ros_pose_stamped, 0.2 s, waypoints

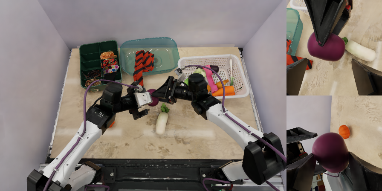R 340 9 209, 34 88 -34, 6 -38 -92, 62. L 309 60 228, 37 -82 -44, -93 -31 -20, 85. Camera 46 52 921, 38 2 -92, 1 -100 -2
right_pose: {position: {x: 0.3401, y: 0.0093, z: 0.2093}, orientation: {x: -0.815, y: 0.069, z: -0.160, w: 0.553}}
right_gripper: {position: 0.0617}
left_pose: {position: {x: 0.3094, y: 0.0603, z: 0.2281}, orientation: {x: 0.656, y: -0.538, z: 0.473, w: 0.235}}
left_gripper: {position: 0.0849}

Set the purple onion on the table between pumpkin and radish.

right_pose: {position: {x: 0.3401, y: 0.0093, z: 0.2092}, orientation: {x: -0.815, y: 0.069, z: -0.160, w: 0.552}}
right_gripper: {position: 0.0253}
left_pose: {position: {x: 0.3226, y: 0.0453, z: 0.2159}, orientation: {x: 0.664, y: -0.528, z: 0.480, w: 0.224}}
left_gripper: {position: 0.0858}
